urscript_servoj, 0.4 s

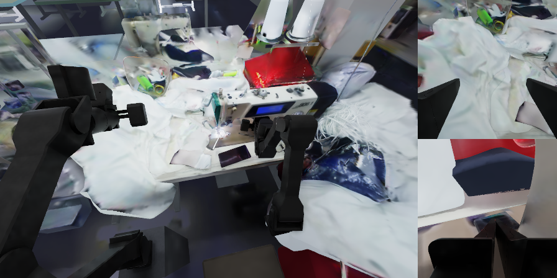R joints -10 130 43 75 10 2, 479 -350 19, 91 -35 -22, -36 -93 0, 0. L joints -1 71 73 -44 0 0, 354 224 276, 75 -1 -66, -2 -100 0, 86. Camera -33 17 624, 58 -11 -81, -19 -98 0
servoj([-0.1821, 2.2769, 0.7455, 1.3101, 0.1758, 0.0409]) # right
rq_move(255) # right
servoj([-0.0184, 1.2345, 1.2823, -0.7719, -0.0013, -0.0010]) # left
rq_move(0) # left

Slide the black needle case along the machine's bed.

servoj([-0.1910, 2.2566, 0.6616, 1.3690, 0.1573, 0.0352]) # right
